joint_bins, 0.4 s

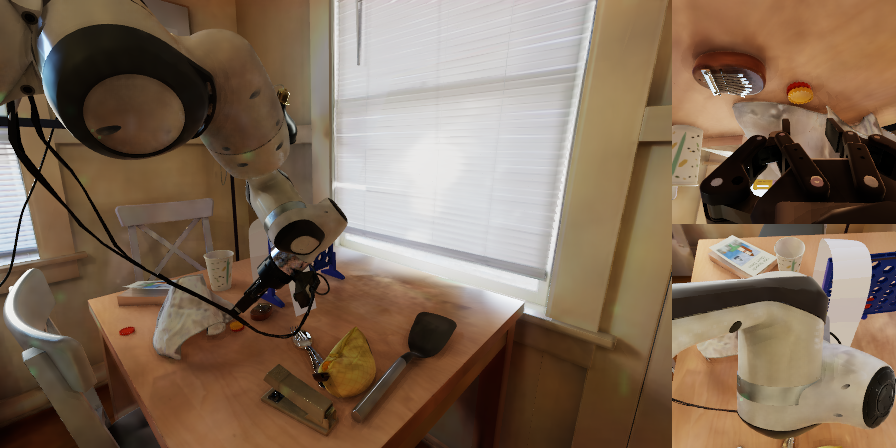R joints -37 52 45 -103 2 118 -124, 524 167 59, -42 56 -71, -80 -60 1, 44. Camera 174 -503 434, 70 68 -23, 70 -71 0

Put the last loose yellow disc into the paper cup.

128 131 127 129 128 128 127 128
